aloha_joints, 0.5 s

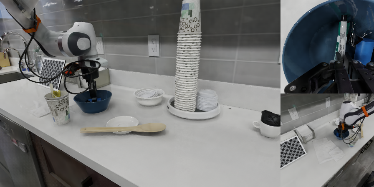R joints -3 27 12 -108 -9 135 54, 626 96 40, 0 0 -100, 63 78 0, 10. Camera 142 -562 346, 74 58 -33, 60 -80 -5
[-0.048, 0.471, 0.214, -1.889, -0.150, 2.348, 0.950, 0.11]

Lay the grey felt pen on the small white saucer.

[-0.057, 0.381, 0.223, -1.877, -0.123, 2.253, 0.942, 0.01]
